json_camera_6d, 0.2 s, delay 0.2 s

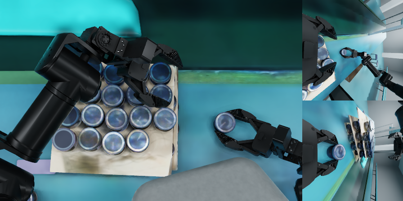R 209 67 1170, -80 -33 50, 48 -86 19, 58. L 67 -34 991, 76 38 52, -33 92 -19, 92. Camera 1178, 0 -20 -98
{"right": {"position": [0.209, 0.067, 1.170], "rotation": [-0.360, -0.390, -0.847, 0.476, -0.858, 0.193], "gripper": 0.058}, "left": {"position": [0.067, -0.034, 0.991], "rotation": [0.556, 0.032, -0.831, -0.333, 0.924, -0.187], "gripper": 0.092}}

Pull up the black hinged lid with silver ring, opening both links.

{"right": {"position": [0.209, 0.041, 1.131], "rotation": [-0.369, -0.352, -0.860, 0.411, -0.892, 0.188], "gripper": 0.017}, "left": {"position": [0.121, -0.027, 1.006], "rotation": [0.563, 0.036, -0.825, -0.338, 0.922, -0.190], "gripper": 0.092}}
